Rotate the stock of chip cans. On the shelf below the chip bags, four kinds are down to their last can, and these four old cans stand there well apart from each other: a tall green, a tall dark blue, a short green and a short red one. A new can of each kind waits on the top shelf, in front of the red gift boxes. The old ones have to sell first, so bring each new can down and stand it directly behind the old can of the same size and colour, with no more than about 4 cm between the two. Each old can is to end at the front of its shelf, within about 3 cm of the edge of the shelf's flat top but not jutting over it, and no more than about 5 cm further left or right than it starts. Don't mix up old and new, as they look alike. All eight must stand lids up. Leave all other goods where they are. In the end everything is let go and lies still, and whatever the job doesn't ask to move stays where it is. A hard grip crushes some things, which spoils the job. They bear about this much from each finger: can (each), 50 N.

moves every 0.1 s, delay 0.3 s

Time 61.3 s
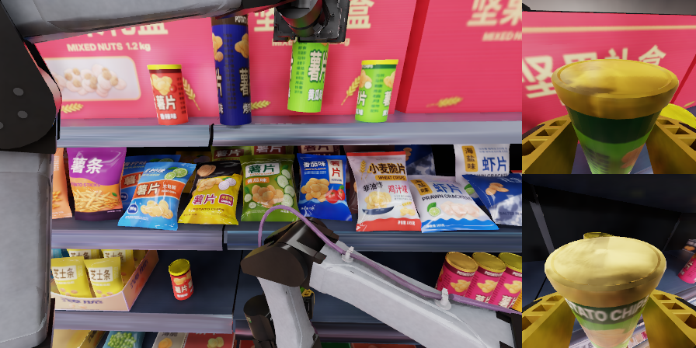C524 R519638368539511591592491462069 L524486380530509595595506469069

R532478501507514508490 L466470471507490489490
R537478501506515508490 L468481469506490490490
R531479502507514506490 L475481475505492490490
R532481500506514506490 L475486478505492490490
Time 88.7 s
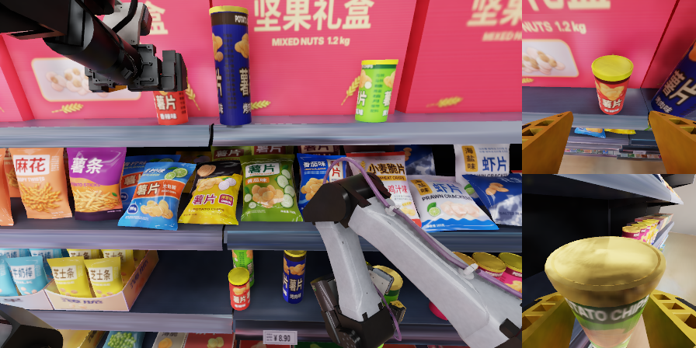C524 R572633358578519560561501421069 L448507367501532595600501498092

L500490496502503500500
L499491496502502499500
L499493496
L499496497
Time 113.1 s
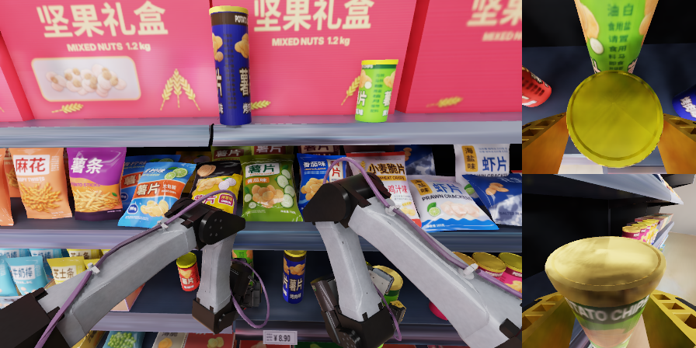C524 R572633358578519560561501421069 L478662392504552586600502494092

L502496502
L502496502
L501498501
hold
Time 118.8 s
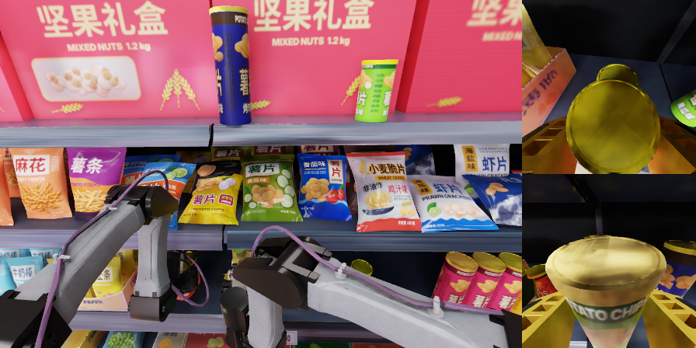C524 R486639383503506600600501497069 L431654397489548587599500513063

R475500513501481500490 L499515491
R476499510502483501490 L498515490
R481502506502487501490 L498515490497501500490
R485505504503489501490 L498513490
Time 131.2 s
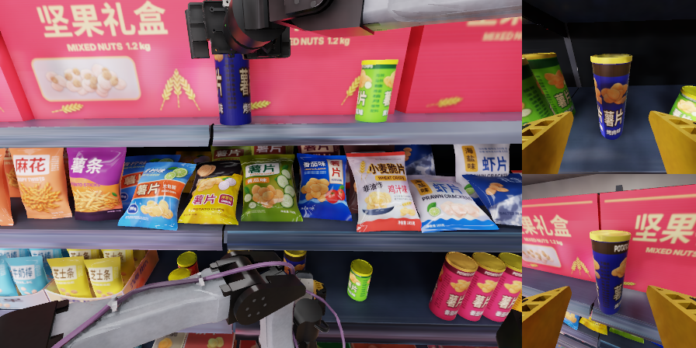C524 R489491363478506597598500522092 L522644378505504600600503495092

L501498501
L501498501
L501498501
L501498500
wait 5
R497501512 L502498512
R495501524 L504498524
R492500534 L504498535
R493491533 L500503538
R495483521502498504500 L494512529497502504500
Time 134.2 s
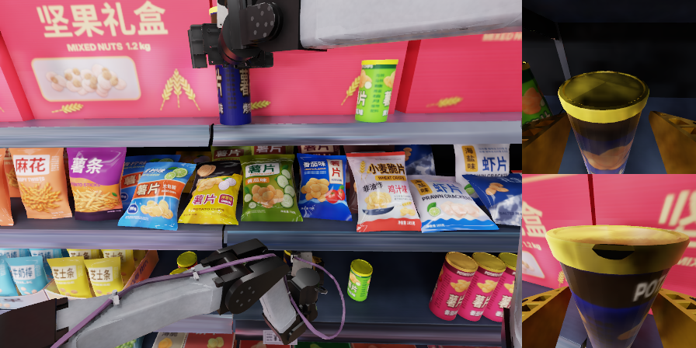C524 R483495384479507597598500521092 L525641398503501600600500497093

R501497500 L497505502
hold
hold
hold
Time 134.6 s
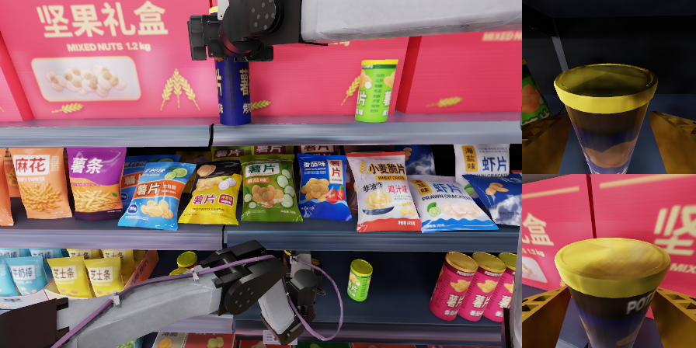C524 R484491384478505598598502522092 L524643398505503600600502495093

hold
hold
hold
hold
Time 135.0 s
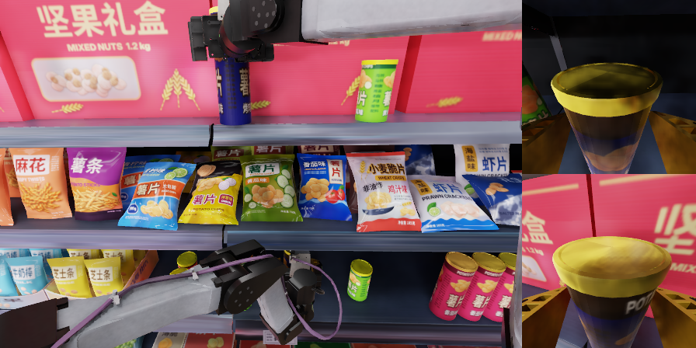C524 R484492384478506597598501522092 L524644399505503600600502494093

L501497500
L502497501
L501497501
R500500500500500501493 L502497501501500499493
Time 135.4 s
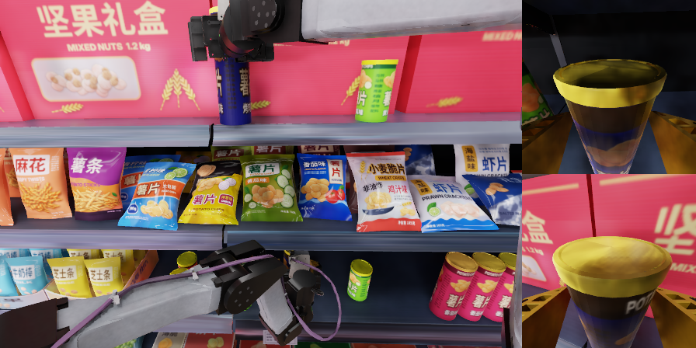C524 R484492384478506597598501522092 L523645398505504600600503494093

R500499500500500501493 L502497501501500499493
R500500500500500501487 L502497501501500499487
R500499500500500501487 L502497501501500499487
R500500500500500501487 L501497501501500499487
R500500500500500501487 L501497501501500499487
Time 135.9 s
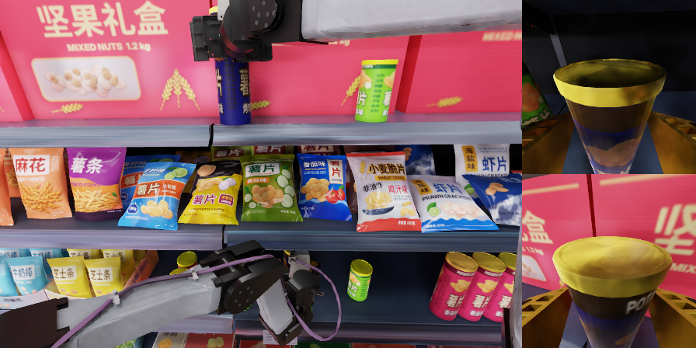C524 R484492384478506597598500522084 L523645398505504600600503494084

R500500500500500501487 L501497500501500499487
R500500500500500500487 L501497500501500499487
R500500500500500500493 L501497500501500499493
R500500500500500500493 L501497501501500499493
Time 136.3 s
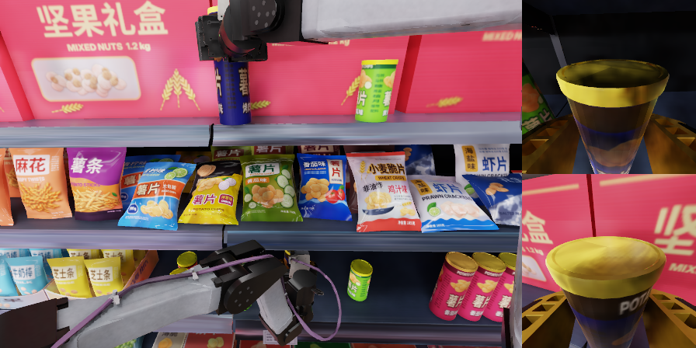C524 R484492384478506597598500522068 L523644398505504600600503494068

R500500500500500500493 L501498501501500499493
L501498500
hold
hold
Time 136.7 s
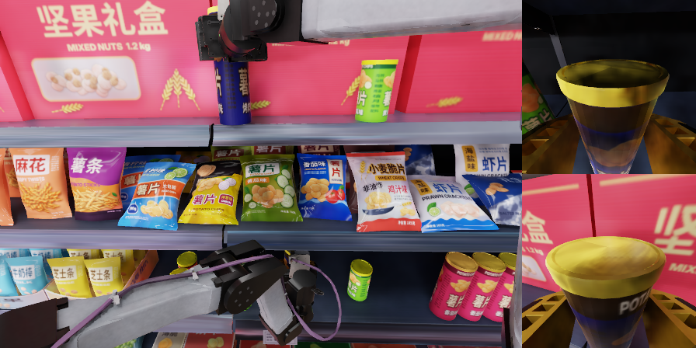C524 R484492384478506597598500522068 L524644398505504600600503494068

L498489499
L499476499
L499470499
L504461503
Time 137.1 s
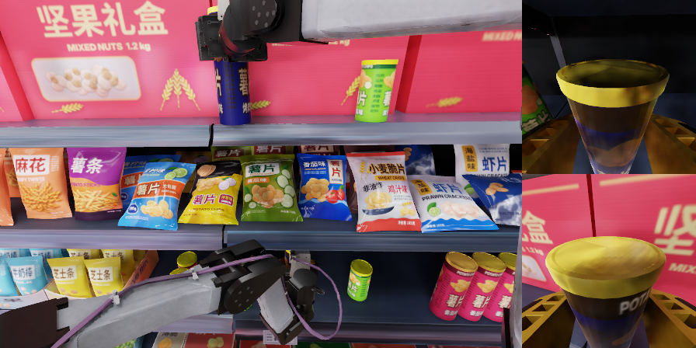C524 R484492384478506597598500522068 L524644399505503600600502494068

L503461499502498497490
L501461493504495496490
L496464481505493494490
L492467471506490493490
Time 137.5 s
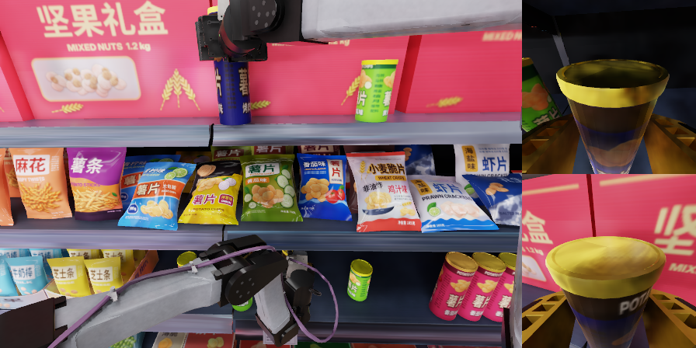C524 R484492384478506597598500522068 L521643396505507600600506494068

L489469463507488492490
L492467471507489491490
R500490500 L488463473506488491490
R500480500 L484461473505486491490
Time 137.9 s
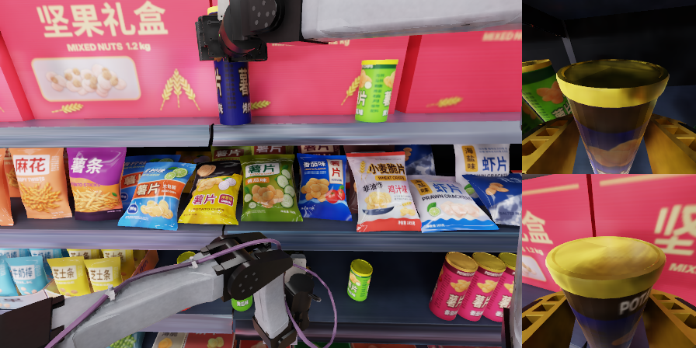C524 R484492384478506597598500522068 L517643389501508600600508498068

R501476500 L485461476505487491490
R503472498 L480464478504486490490
R505472496 L471468480503486491490
R504477497 L469472484502486492490
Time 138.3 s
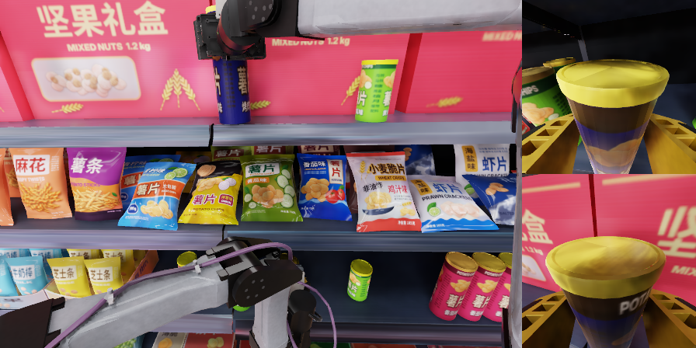C524 R483491385478507597598499522068 L513641379493506600599510506068

R505483494 L466475488503486491490
R505487490 L464477490503486491490
R506486487501502502490 L458478490503486492490
R508483487502502503490 L466479493503488492490
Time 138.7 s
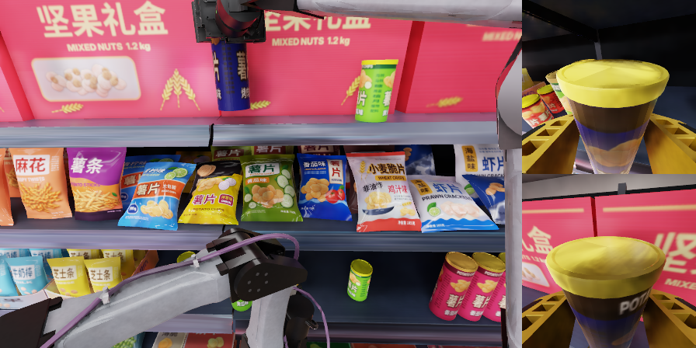C524 R483485385478507597598500522068 L505638373485507599598510514068

R513482474503503504490 L464479496503487492490
R519480461504505505490 L460479498503487492490
R527480450504508506490 L453480498503485493490
R530472456505508508490 L460483499502487495490
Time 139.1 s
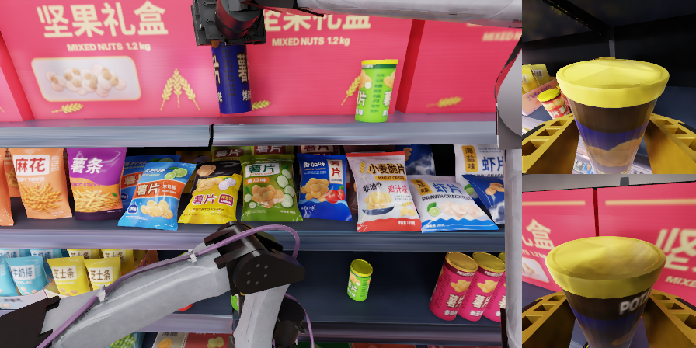C524 R483486384478510597597497522068 L494637368477508597597509522068

R534470461506510510490 L460485499502487495490
R536476466506511510490 L458484500502486496490
R535487465505511509490 L452484500501485497490
R528487470505509509490 L459486500501487498490
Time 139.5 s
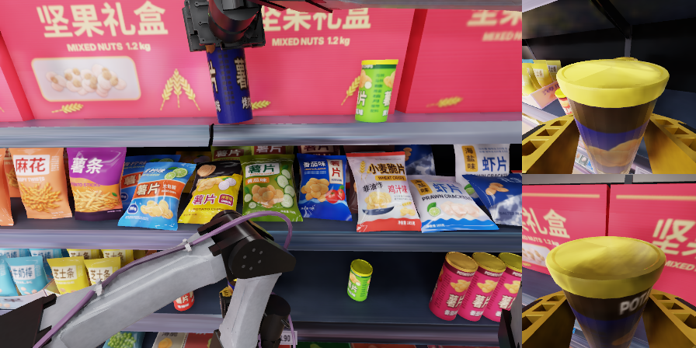C524 R483488373479512597597495522068 L482636367469510594595505531068

R528490474505509510490 L457488498501486499490
R530494477505510511490 L456490497501486499490
R533501476505511510490 L450490496500484499490
R530496479505510510490 L457489496500485500490
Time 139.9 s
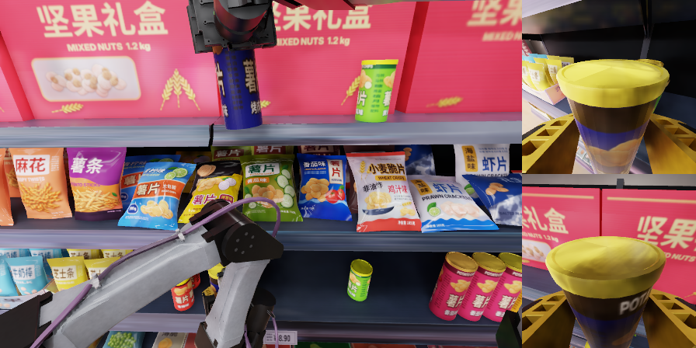C524 R487490364483512598598493517068 L470635368460512591592502540068

R530500482505511511490 L457488495500485500490
R531507484505512511490 L457488493501485500490
R533517484504512510490 L450488490500484501490
R529511486504511510490 L456489490500485501490
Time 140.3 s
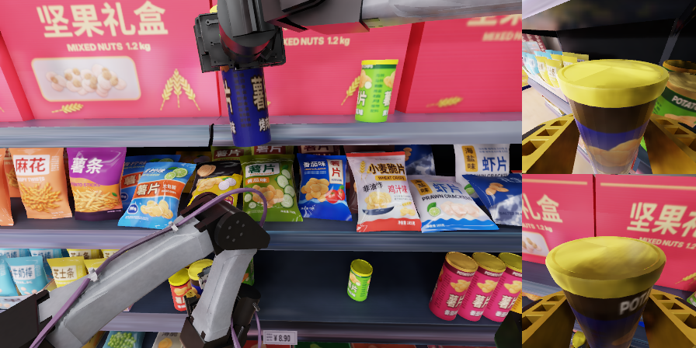C524 R491496359488512599599493512068 L458635368450514586586501550068

R528511488505511511490 L457489489499485501490
R529512489505511512490 L458488489499485500490
R531520489505512511490 L453487487498484500490
R527512491505510510490 L459489487498486501490
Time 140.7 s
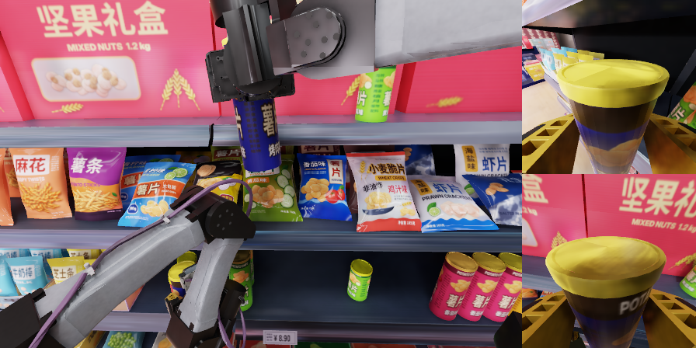C524 R495507356495512599599491506068 L446636367440516579580501560068

R525512492505510510490 L474491489498491502490
R525514492505510511490 L488491492499496502490
R526522492505511510490 L493490494499497502490
R524517492505510509490 L494490493499498503490
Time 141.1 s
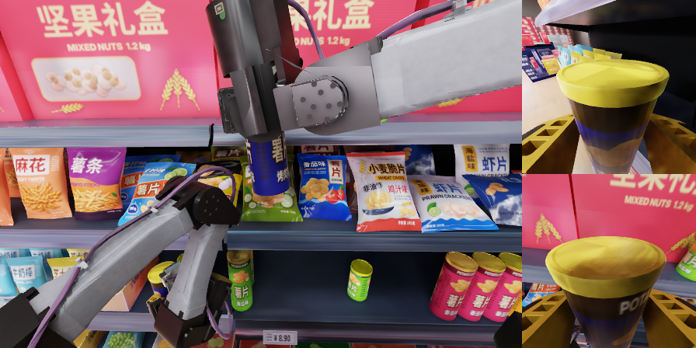C524 R499518355501512599600491500068 L434635366431518570571500570068

R524517493505510509490 L494489493499497503490
R523520493505510510490 L495489493499497503490
R523530494504510508490 L495490495500497503490
R520526495503509507490 L496493497501498503490
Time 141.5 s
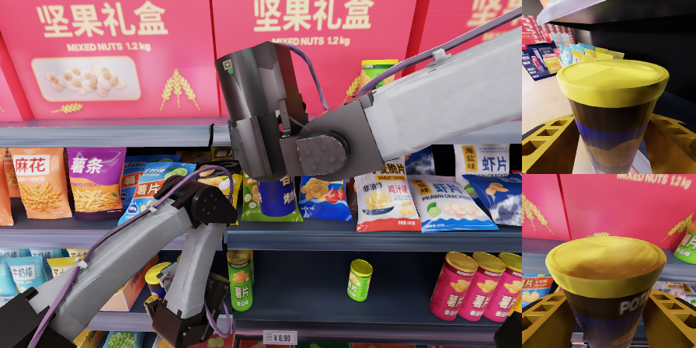C524 R503528354507512599600492494068 L433635365430519569571500571068

R518528496503509506490 L496496496500498503490
R519531497503510506490 L496497496500498503490
R521538496503511505490 L498498497
R519532497503510505490 L498499499
